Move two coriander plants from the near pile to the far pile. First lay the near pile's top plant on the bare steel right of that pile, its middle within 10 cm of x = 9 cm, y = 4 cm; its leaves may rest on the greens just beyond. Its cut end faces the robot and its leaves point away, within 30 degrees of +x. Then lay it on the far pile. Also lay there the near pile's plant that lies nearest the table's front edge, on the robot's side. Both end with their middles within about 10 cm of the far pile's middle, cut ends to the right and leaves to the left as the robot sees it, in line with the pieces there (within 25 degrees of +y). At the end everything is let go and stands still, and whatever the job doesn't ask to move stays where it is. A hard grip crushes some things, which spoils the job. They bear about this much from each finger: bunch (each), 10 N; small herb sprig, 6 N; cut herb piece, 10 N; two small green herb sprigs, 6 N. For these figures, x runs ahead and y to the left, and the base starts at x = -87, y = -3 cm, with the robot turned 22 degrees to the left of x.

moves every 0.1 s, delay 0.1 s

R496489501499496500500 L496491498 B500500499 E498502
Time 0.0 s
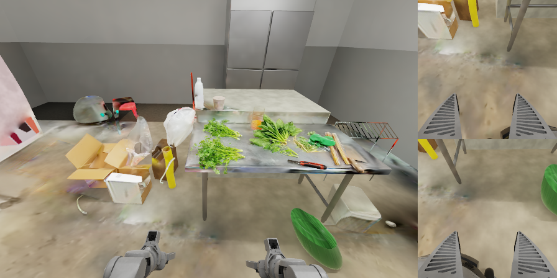C531 R560719338499588547600501501119e552610224 L446718346498588548600502502119e437611226 E500530

R493476503499491500500 L492481497
R490461506499485499489 L487468494
R489452507498482499489 L484460491
R490447509498481498487 L483456491
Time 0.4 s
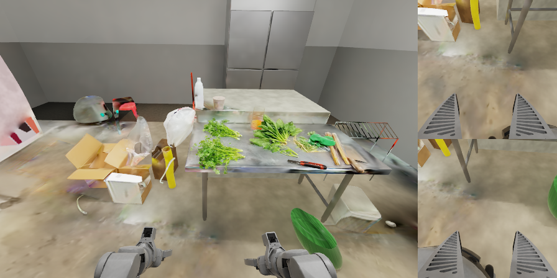C531 R556709338492590544599502516110e558611224 L442708345497588548600502502119e435610224 E500530

R490446509499481498493 L483455490
R490447509502480499488 L483455491
R496466508500489498492 L490472494
R496467506497489497500e581473550 L491473494500501499500
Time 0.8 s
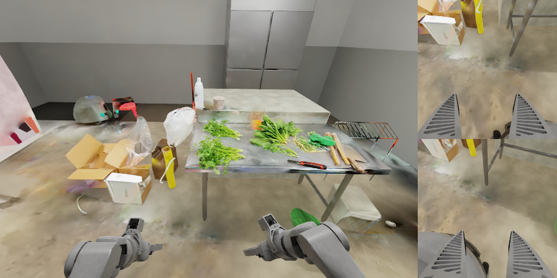C531 R550689340481590540592502540093e576610231 L435691342497588548600502502119e430608220 E500530

R492456505496485496493e593457570 L489472493502501498500
R501459506496487495492e583458563 L489472494499500500500
R505446507497483493500e579448570 L490469492497501500500e425466508
R505435508497479493493e573436577 L479457490496500501500e416457512
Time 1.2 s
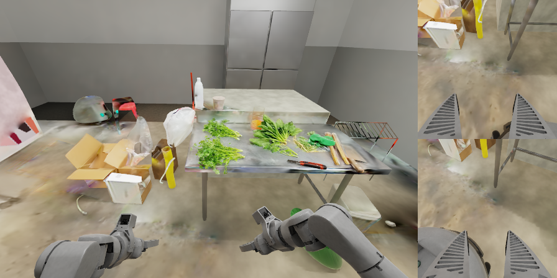C531 R543682340475590535586504552082e593603243 L433681341500586551600499501119e423605218 E500530

R505426513498477493493e564427579 L471443488496500502500e417450512
R507424523501479493488e547426572 L466431485497500502500e422446510
R504427529504481495492e529431560 L464421484497501502500e428443508
R502452527505490498488 L470435486498501502500e440448506
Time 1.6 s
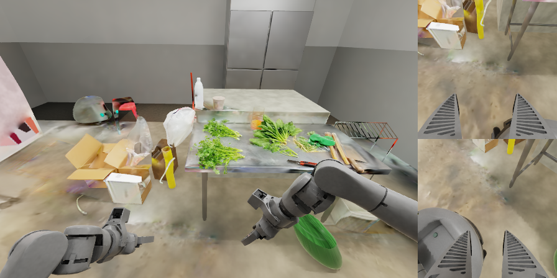C531 R539661338472594520566504575068e612582268 L429672339500587549600499502119e406596219 E500530

R497455523504490498493 L471431485e444443503
R488454509500484498500 L471432486e443428500
R488439517502481498492 L473437487e450423498
R488435521503482498492 L477449488e465432496
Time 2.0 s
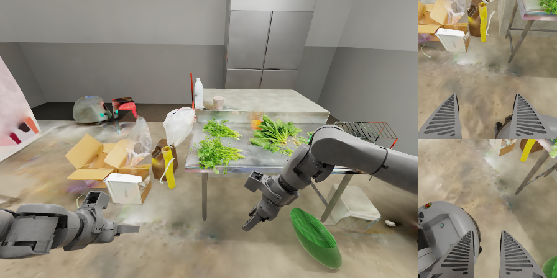C531 R536644342470594514550503587055e615566281 L420648336500587549600498502119e389578219 E500530

R489446516503485498492 L485467490
R489455515503488499500 L490478491
R493475510502493499500 L495488495e494480497
R497488507e500485505 L499498497e496488499
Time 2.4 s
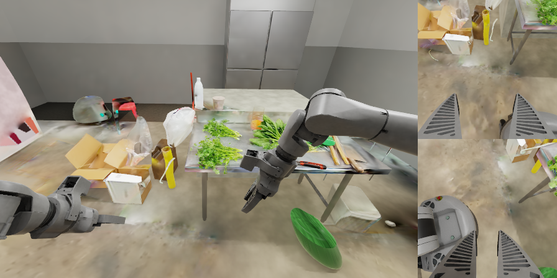C531 R533627345471595509532501595045e614551291 L413634333499588548600500501119e381561217 E500530

R500497503e502492500 L502502498
R499496504
R500498503
R500499502
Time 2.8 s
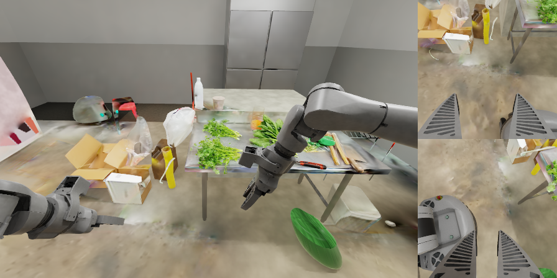C531 R532625346471595509531500595045e614548292 L413634332499588548600501501119e380558217 E500530

R500499502
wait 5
B505500500
B510500500
B514500500
B518500500
B520500500
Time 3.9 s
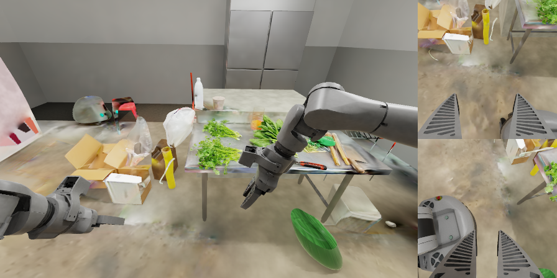C531 R532625347471595510531500595045e614548292 L413634333499588548600500501119e380558218 E500530

B521500500
B522500500
B522500500
B522500500
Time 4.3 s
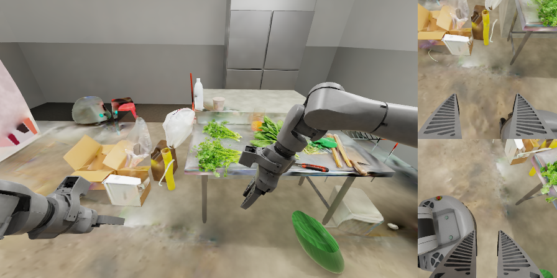C531 R535624353471595510532500595045e617547297 L417633340500588548600500499119e381557225 E500530

B522500500
B522500500
B522500500
B522500500
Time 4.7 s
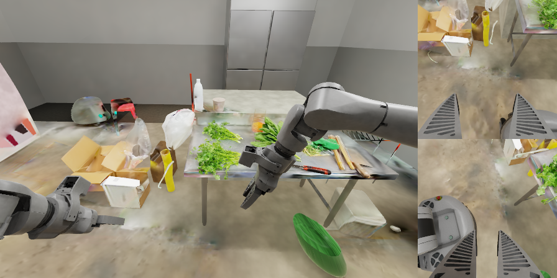C530 R534623353471595510532500595045e615545297 L415632339500588548600500500119e380556225 E500530

B522500499
B522500500
B522500500
B521500500
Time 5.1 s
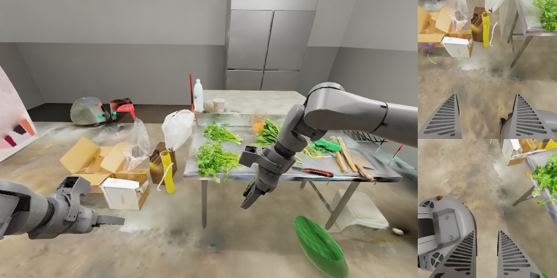C531 R533624351471595510531500595045e615547296 L414633336499588548600500501119e380557222 E500530

B521500500
B521500500
B521500500
B522500500
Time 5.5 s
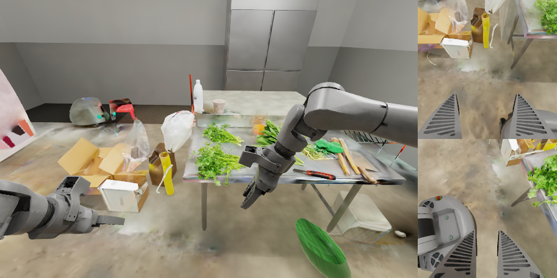C531 R534624352471595510531500595045e616547298 L415633337499588548600500501119e382557222 E500530

B522500500
B522500500
B522500500
B522500500
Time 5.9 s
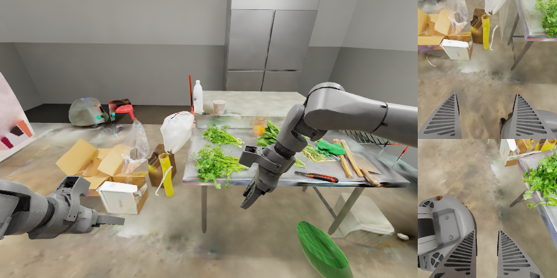C530 R533625353471595509530500595045e615548299 L414634337499588548600500502119e382558222 E500530

B522500500
B522500500
B522500500
B522500500
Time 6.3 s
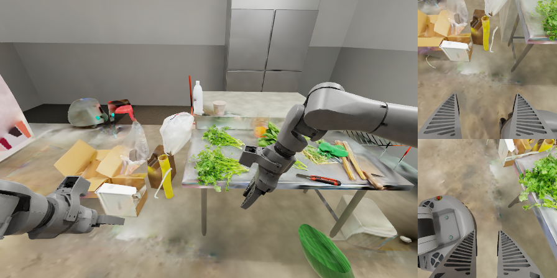C531 R536625351471595510531500595045e618548296 L417634336499588548600500501119e384558221 E500530

B521500500
B521500500
B521500500
B522500500
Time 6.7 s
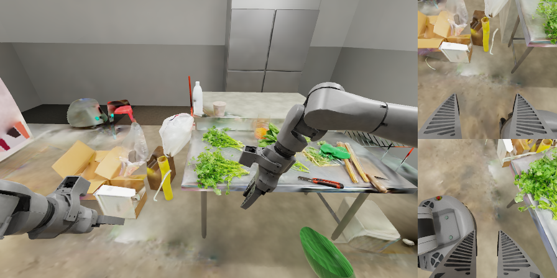C531 R533627351471595509530500595045e616549298 L415636336499588548600500502119e382560220 E500530

B522500500
B522500500
B522500500
B522500500
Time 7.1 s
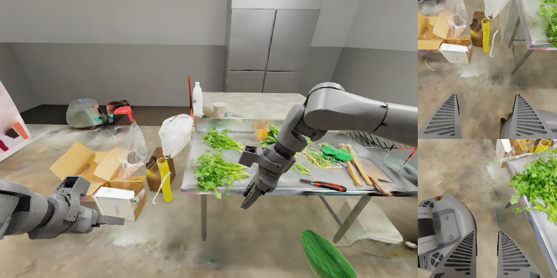C530 R534623351471595510531500595045e615546296 L415632338499588548600500500119e381556223 E500530

B522500500
B522500500
B522500500
B521500500
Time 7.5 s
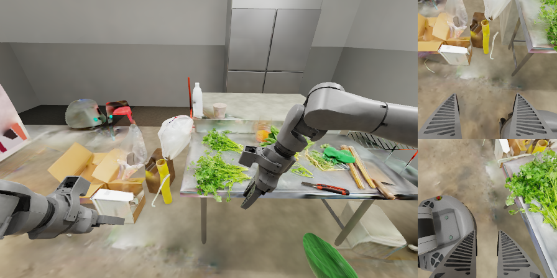C530 R537628353471595510532500595045e618551298 L418637340500588548600500500119e384561225 E500530

B521500500
B521500500
B521500500
B522500500
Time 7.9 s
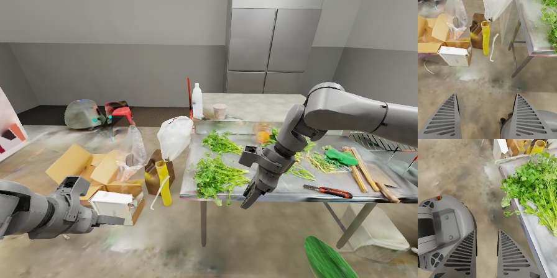C531 R529628354471595510531500595045e611550299 L410637340499588548600500500119e376561225 E500530

B522500500
B522500500
B522500500
B522500500
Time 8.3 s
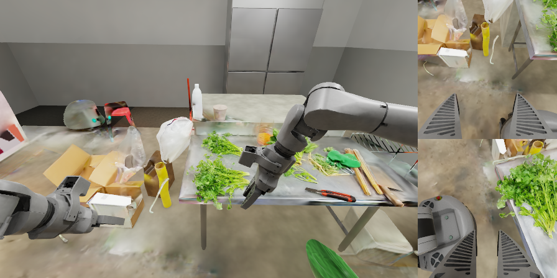C531 R533625351471595510531500595045e615548296 L415634337499588548600500500119e381558222 E500530

B522500500
B522500500
B522500500
B522500500
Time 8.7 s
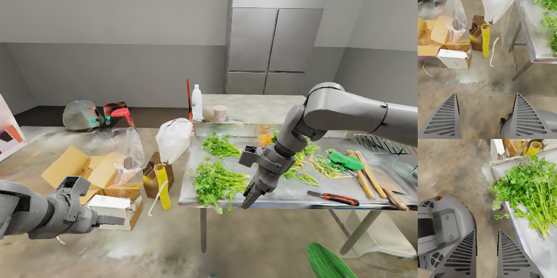C531 R535625353471595510532500595045e616548297 L416634339500588548600500500119e381558225 E500530

B521500500
B521500500
B521500500
B522500500
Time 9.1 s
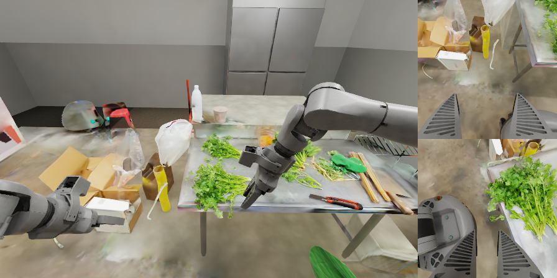C530 R538622348471595510532500595045e619545293 L419631334500588548600500500119e385555220 E500530

B522500500
B522500500
B522500500
B522500500
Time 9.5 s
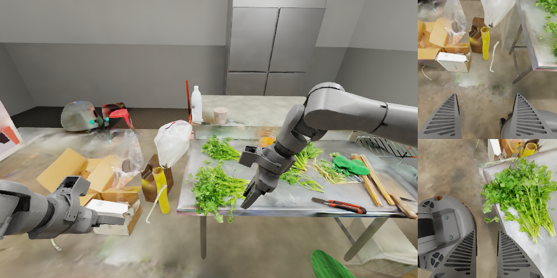C531 R528626354471595510531500595045e610549299 L409635340499588548600500501119e375559225 E500530

B522500500
B522500500
B522500500
B521500500
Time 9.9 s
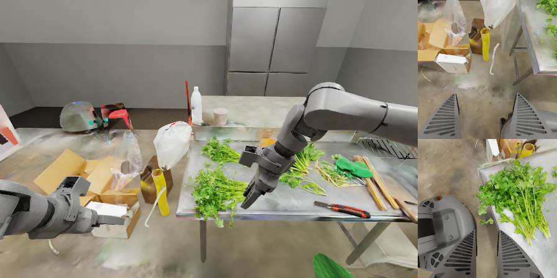C530 R533623351471595510531500595045e615545296 L414632336499588548600500501119e380556222 E500530

B521500500
B521500500
B522500500
B522500500
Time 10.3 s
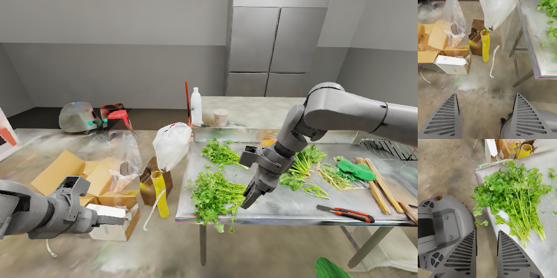C531 R534625353471595510531500595045e616547298 L415634338499588548600500501119e382558223 E500530

B522500500
B522500500
B522500500
B522500500
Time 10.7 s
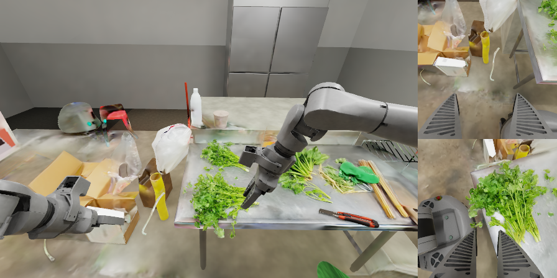C530 R528623354471595510531500595045e610546298 L410632339499588548600500500119e376556225 E500530

B522500500
B522500500
B521500500
B521500500
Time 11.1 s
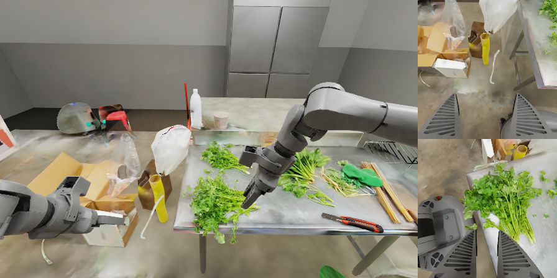C531 R535623352471595510531500595045e618546298 L417632337499588548600500501119e384556222 E500530

B521500500
B521500500
B522500500
B522500500
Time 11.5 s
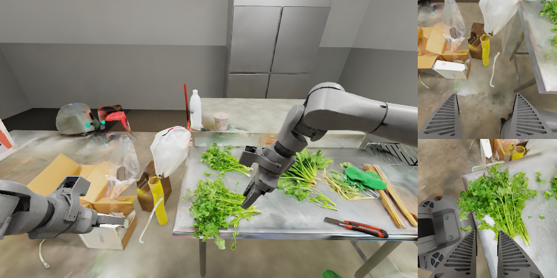C531 R533626352471595510531500595045e615549297 L415635338499588548600500501119e381559223 E500530

B522500500
B522500500
B522500500
B522500500
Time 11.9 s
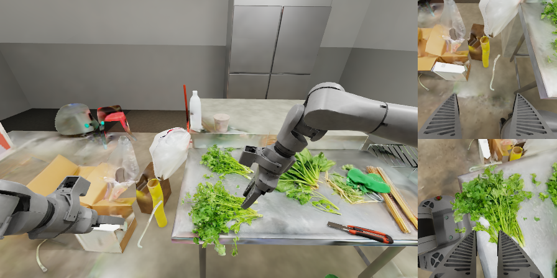C532 R536632351471595510532500595045e617554295 L417641337500588548600500500119e382565222 E500530

B522500500
B522500500
B522500500
B521500500
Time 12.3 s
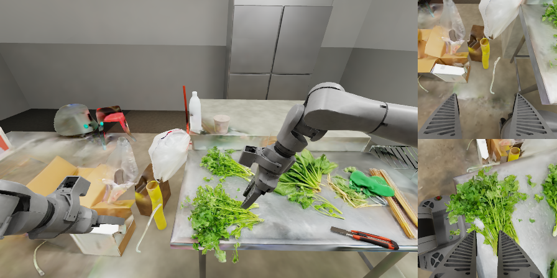C531 R533625356471595510532500595045e615548301 L415634343500588548600500500119e380558228 E500530

B521500500
B521500500
B521500500
B522500500
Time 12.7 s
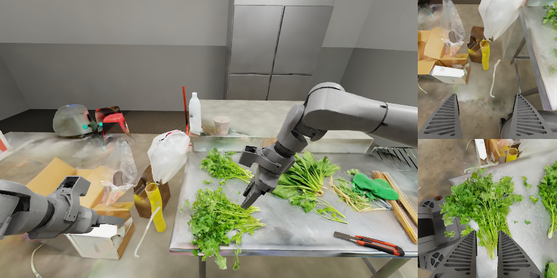C531 R534625356471595510530500595045e617547301 L416634340499588548600500501119e383558225 E500530

B522500500
B517500500
B512500500
B507500500
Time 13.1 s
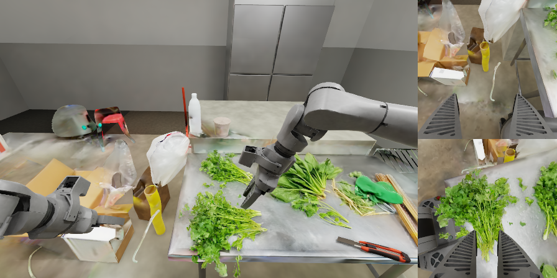C531 R534625352471595509530500596045e617548298 L416634336499588548600500502119e384558220 E500530

hold
hold
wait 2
R501501499e502499498
R503505498500499499500e503496498
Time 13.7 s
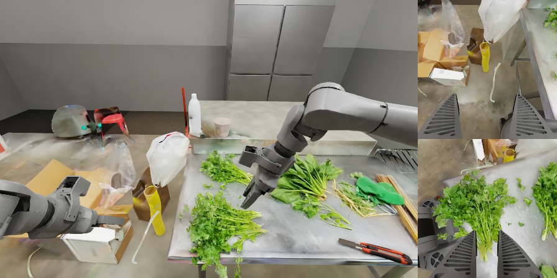C531 R529622352471595510530500595045e611545297 L410631336499588548600500502119e378555221 E500530

R506511497501498498500e505492496
R508513496501497498500e507487495
R511515495501496498500e509483493
R514514495501497498500e510480491
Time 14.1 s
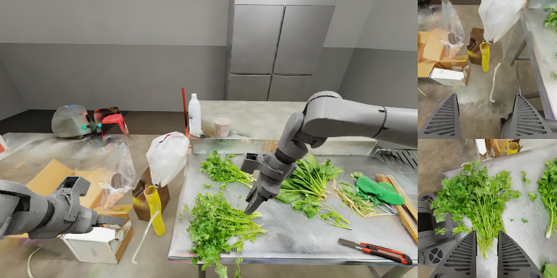C531 R532629349473596508527500596045e614541296 L410631336499588548600500502119e378555221 E500530

R515513495502498498500e511479490
R516513493501498499500e511480488
R515511491e511481486
R514509493e510483485
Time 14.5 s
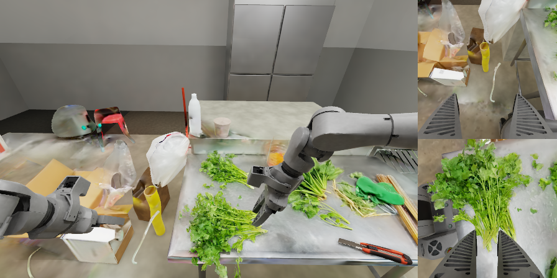C531 R539637344476597506524500597045e618534291 L410631336499588548600500502119e378555221 E500530

R511505494501501501500e509486487
R507503495e507489489
R503501497e504493493
Re502497496
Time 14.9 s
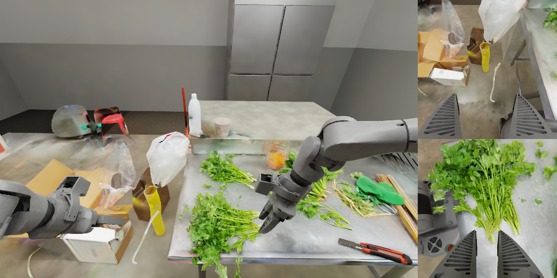C531 R544641341476597507525499597045e621530287 L410631336499588548600500502119e378555221 E500530

hold
hold
hold
hold
hold
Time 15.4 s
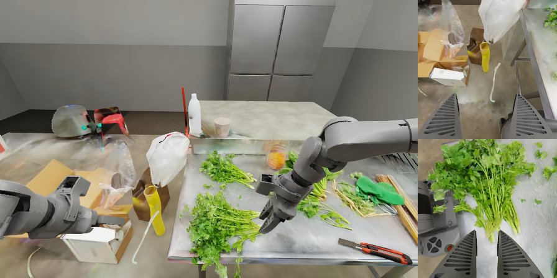C531 R544641341476597507525499597045e621529287 L410631336499588548600500502119e378555221 E500530

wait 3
R501506500500500501500
R501512500
R503516499
R503514500
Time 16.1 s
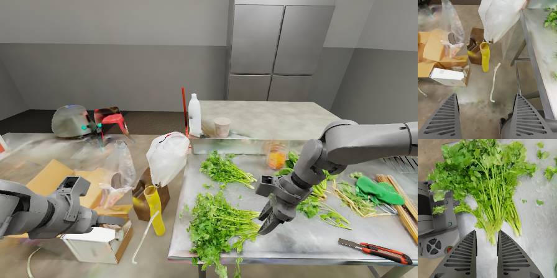C531 R544643341474596507525499597045e621530286 L410631336499588548600500502119e378555221 E500530

R503514500
R503516500
R502518499
R502515499
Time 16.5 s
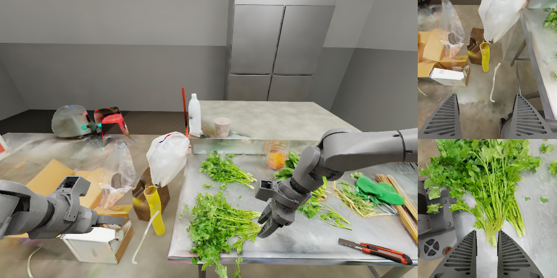C531 R544648341474596507525499597045e621532286 L410631336499588548600500502119e378555221 E500530

R502509499499500500462
R502504500499501500462
R502502500500500500481
R502502500
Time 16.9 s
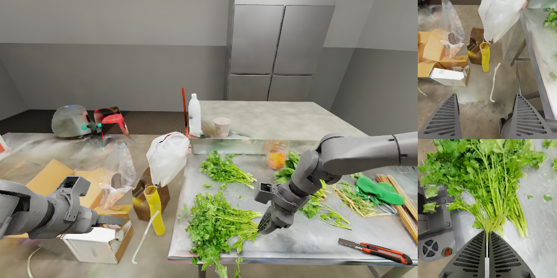C531 R544650341474596507525500597004e621533287 L410631336499588548600500502119e378555221 E500530

R502502500
R501502499
R501502499
R501491500
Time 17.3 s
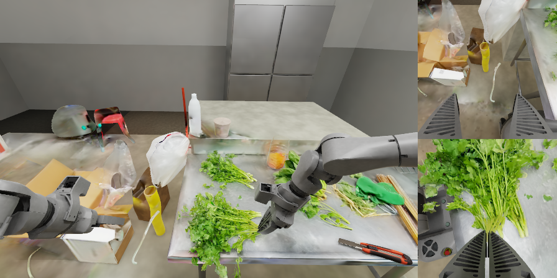C531 R544651341474596507525500597004e621533286 L410631336499588548600500502119e378555221 E500530

R501480500
R501465501
R500455502
R500458505
